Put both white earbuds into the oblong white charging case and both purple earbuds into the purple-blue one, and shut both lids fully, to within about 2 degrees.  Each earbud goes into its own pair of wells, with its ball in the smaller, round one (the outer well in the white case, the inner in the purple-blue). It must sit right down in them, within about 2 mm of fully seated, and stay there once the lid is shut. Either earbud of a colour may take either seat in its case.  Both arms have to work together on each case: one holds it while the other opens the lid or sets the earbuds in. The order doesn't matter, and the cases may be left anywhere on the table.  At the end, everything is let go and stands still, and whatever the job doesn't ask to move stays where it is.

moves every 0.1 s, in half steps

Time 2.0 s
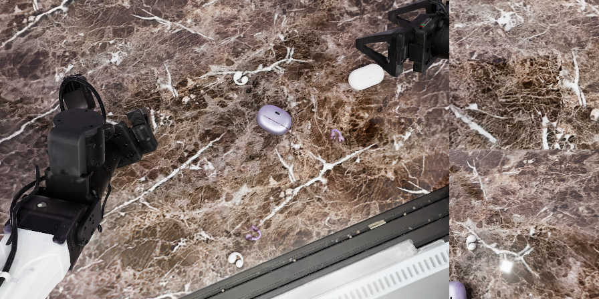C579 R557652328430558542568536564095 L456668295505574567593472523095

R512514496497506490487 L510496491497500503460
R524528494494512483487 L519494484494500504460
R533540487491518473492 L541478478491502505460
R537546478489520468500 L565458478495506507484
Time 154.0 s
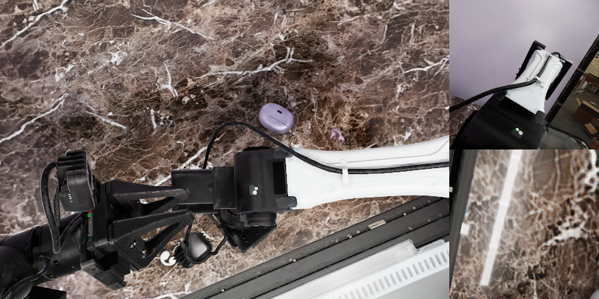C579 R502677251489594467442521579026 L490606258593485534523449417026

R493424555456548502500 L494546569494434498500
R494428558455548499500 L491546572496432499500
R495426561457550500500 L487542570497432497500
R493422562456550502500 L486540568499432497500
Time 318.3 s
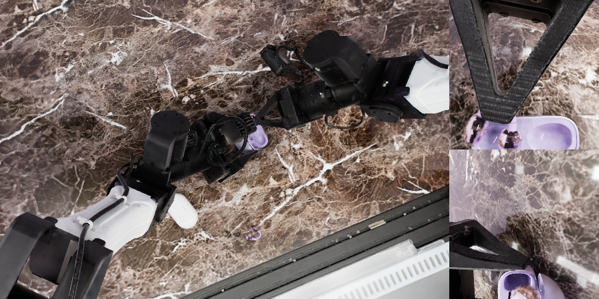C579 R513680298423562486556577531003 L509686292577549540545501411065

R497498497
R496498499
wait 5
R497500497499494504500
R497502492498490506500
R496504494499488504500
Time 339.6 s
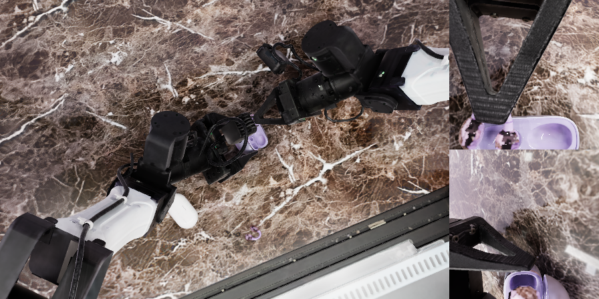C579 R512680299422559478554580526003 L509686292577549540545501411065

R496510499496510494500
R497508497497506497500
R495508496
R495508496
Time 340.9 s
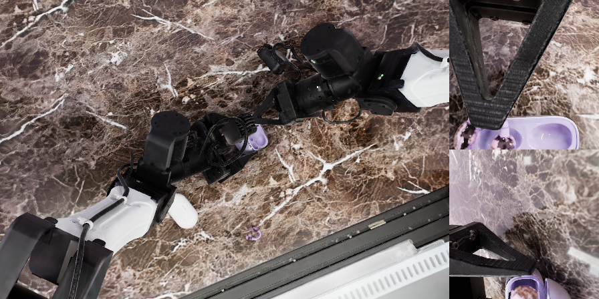C579 R512680299422559480555580524003 L509686292577549539545501411065

R501508498
R501508498
R503506499
R501504498
hold
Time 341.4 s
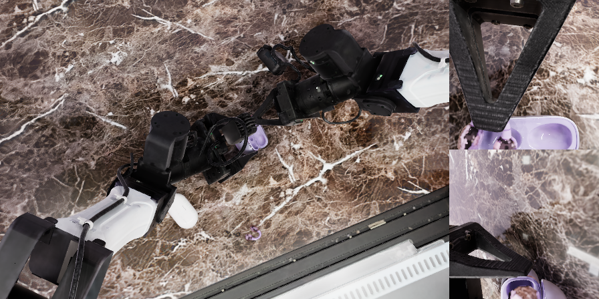C579 R512681299422560480556580523003 L509686292577549539545501411065

hold
R497500501499500502500
R493498501500502504500
R494502500499500502500
R497506497499500497500
R498508495
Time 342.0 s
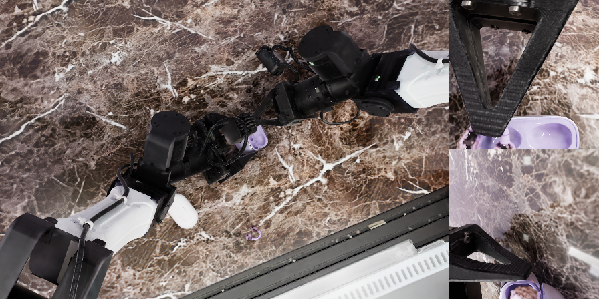C579 R511681298422560480555580523003 L509686292577549539545501411065

R496506494
R493504495
R493502495
R493502495
R493502495
R493504495
R493502495
R493502495
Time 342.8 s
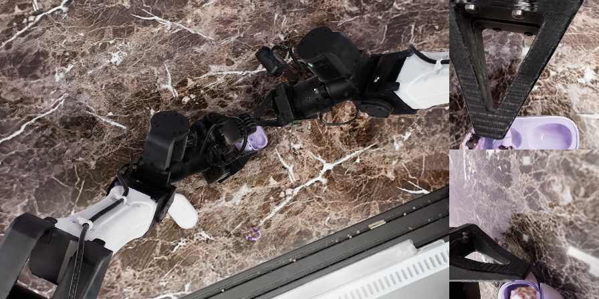C579 R511682298422560480556580523003 L508686292578549539545501411065

R493502495
R497504497
R500500504
R504498506
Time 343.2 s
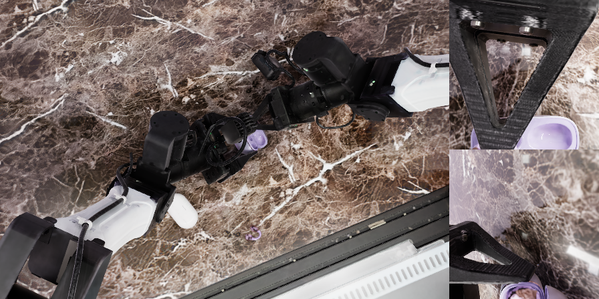C579 R510682297423560480556579524003 L508686292578549539545501411065

R504498506
R504498506
R504498506
R505498504
R504498501
R504498501
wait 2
R497500501501500503500
R491502501501502503500
R490506498
R490510494500502500500
R490510494
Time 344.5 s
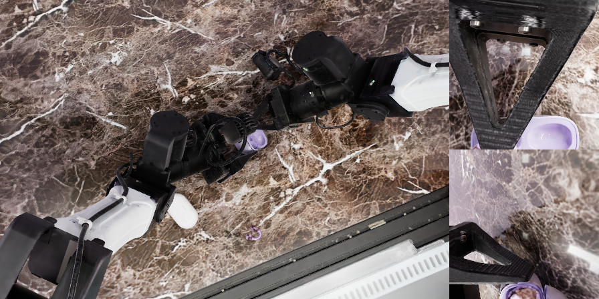C579 R510682297423560480556579522003 L508686292578549539545501411065

R489510496
R491510496
R491510496
R491510496504498501514
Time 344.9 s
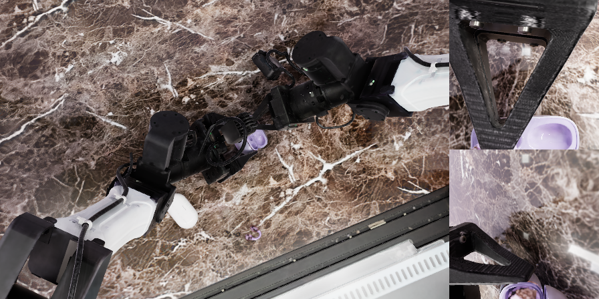C579 R510682297423561480557579522004 L508686292578549539545501411065

R491510496504498501507
R491508496
R493506497
R494500498
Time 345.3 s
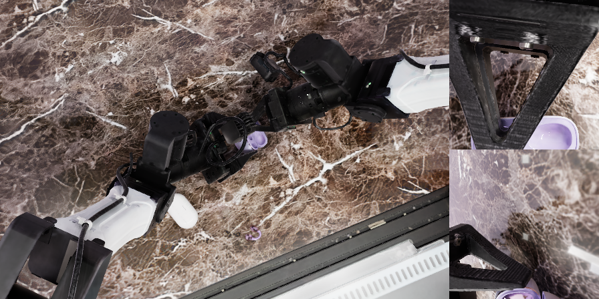C579 R509684296423560480556580522010 L508686292577549540545501411065

hold
hold
R508496501500498500500
R518492503499498497500
R530488506
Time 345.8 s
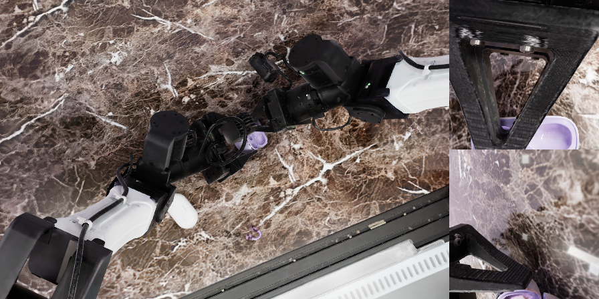C579 R509684296423560480556579523010 L508686292577549540545501411065

R541482510495496496500
R549478507494496493500
R551478507493496495500
R546474510494498498500
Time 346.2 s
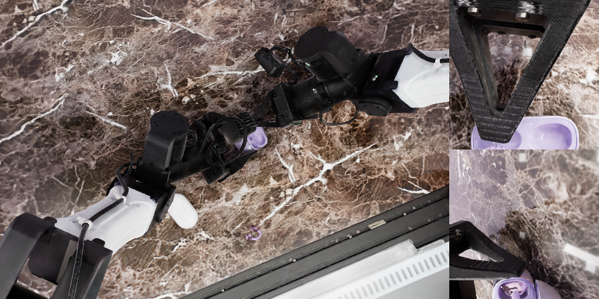C579 R512682298424562479557579524010 L508686292577549540545501411065

R541472510497500501500
R532472511
R522474511499502504500
R510470506500500506500
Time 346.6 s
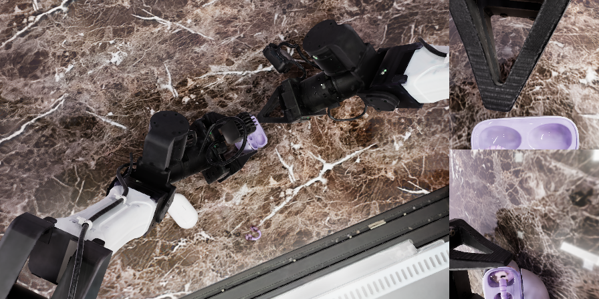C579 R515682300425563480559577523010 L508686292577549540545501411065

R507470503501500507500
R507470503501500507500
R507470503501500507500
R507470503501500509500
R507470503501500507500
R505472504501500507500
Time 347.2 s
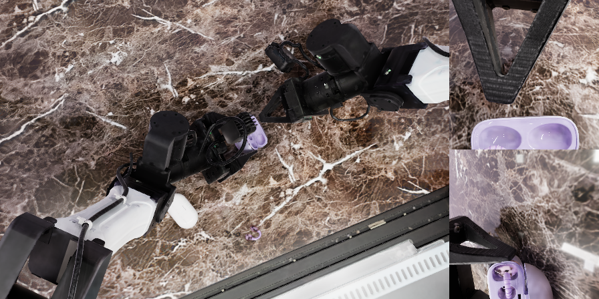C579 R515680300424562481558578523010 L508686292577549540545501411065

R501480503500500506500
R503494499
R502504494
R500504496
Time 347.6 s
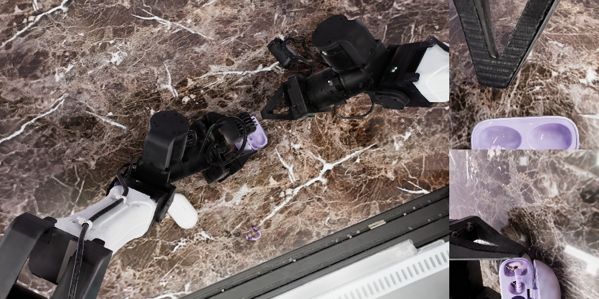C579 R516678300423561481557579523010 L508686292577549540545501411065

hold
hold
hold
hold
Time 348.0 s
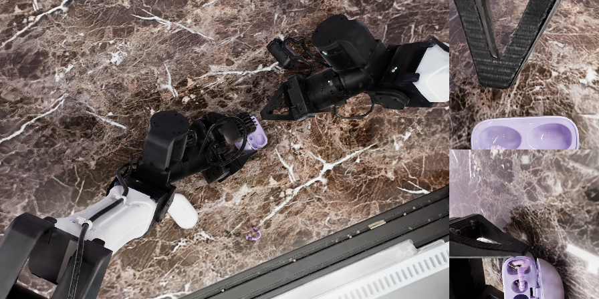C579 R516678300423560480556580523010 L508686292577549540545501411065

hold
hold
R500504500
R508498501490502498513 L500500500500500500518
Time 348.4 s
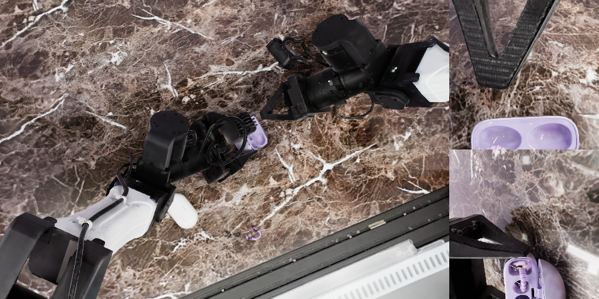C579 R516677300422560480556580523012 L508686292577549540545501411066

R516490502481502499513 L502498501501500498518
R530472516467506497509 L498498499500500500514
R543458526454510497500 L495498496
R549438535448514496500 L481488484496502500500
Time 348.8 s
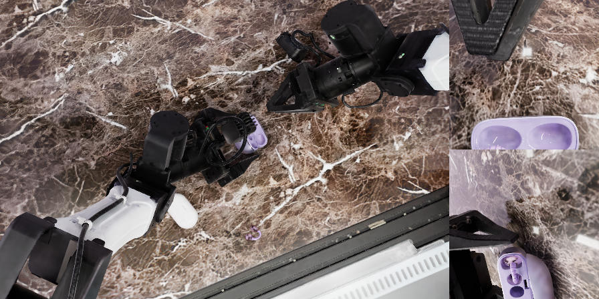C579 R521677304422558476558581509022 L508686292577549540545501411082

R545416538446514500500 L467476470493504501500
R525420523460510503500 L468474468493506501500
R528418522455508504500 L459452462499510502500
R534424522450510501500 L455438461503514503500
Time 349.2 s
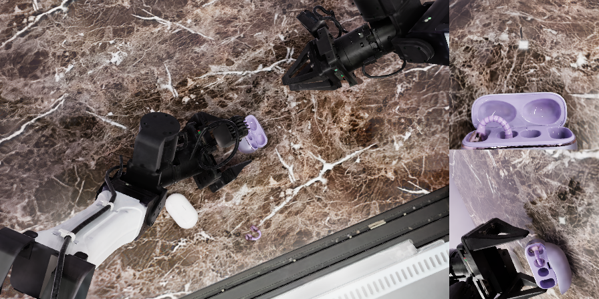C579 R526668311419552471557582487022 L504684289576553537544499410082

R541418532444512499500 L464450449506522513495
R548410543444516501500 L475460445510530519495
R535424520456510502500 L491480453508528518491
R533424513454510501500 L499494450506532522491
